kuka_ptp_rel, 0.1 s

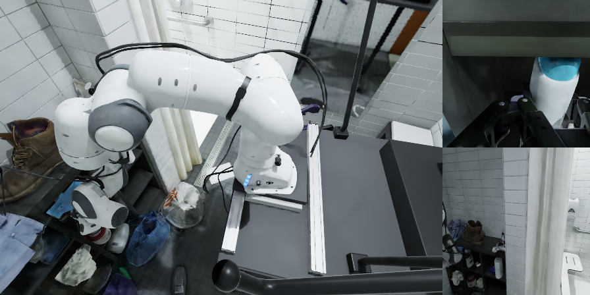R joints 21 72 4 -88 -145 125 -13, 710 209 164, 94 -11 -33, -13 -99 -2, 38. Camera 14 428 997, 14 -59 -80, -97 -23 0

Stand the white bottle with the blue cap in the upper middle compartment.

PTP_REL {A1 -0.29, A2 0.03, A3 -0.01, A4 0.69, A5 0.39, A6 1.35, A7 -0.60}
GRIP(0.3)
